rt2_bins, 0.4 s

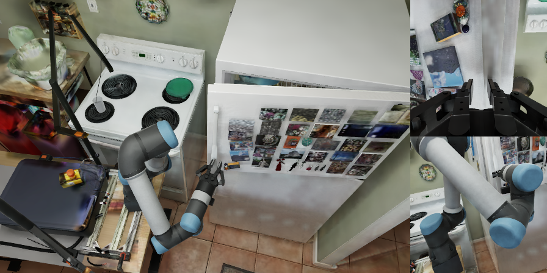R 417 -83 386, 43 90 1, -90 43 0, 22. Camera 326 -713 1481, 4 58 -81, 100 -6 0

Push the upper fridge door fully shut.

0 131 147 128 127 129 131 188
